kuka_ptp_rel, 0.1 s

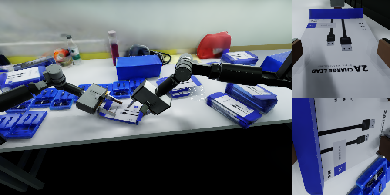R joints 0 89 -2 -74 93 51 -95, 569 51 46, 14 58 -80, 18 78 60, 73. L joints 17 64 -14 -70 -143 65 81, 591 146 41, -24 -92 -30, -97 26 -1, 74. Torso joints 406. Base. Camera 134 2 536, 73 0 -68, 1 -100 0

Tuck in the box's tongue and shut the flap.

R: PTP_REL {A1 -1.83, A2 -2.59, A3 0.23, A4 -2.88, A5 -1.72, A6 -4.83, A7 0.05}
R: GRIP(74.0)
